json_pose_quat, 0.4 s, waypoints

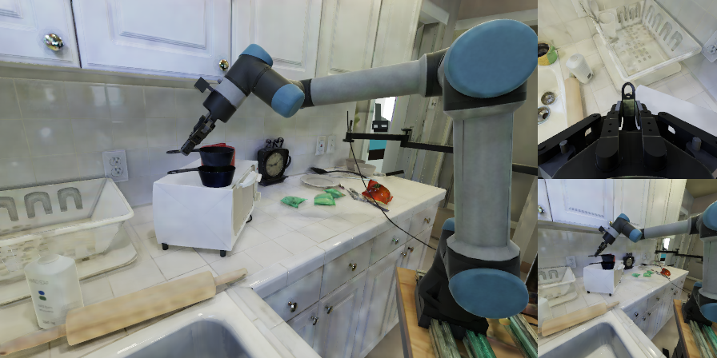R 691 215 306, 48 39 -78, 63 -77 1, 19. Camera 232 743 440, 38 -88 -30, -91 -41 5
{"arm": {"position": [0.691, 0.215, 0.306], "rotation": [0.108, -0.889, -0.319, -0.310], "gripper": 0.019}}

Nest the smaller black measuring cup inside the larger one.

{"arm": {"position": [0.691, 0.216, 0.291], "rotation": [0.109, -0.890, -0.319, -0.308], "gripper": 0.000}}
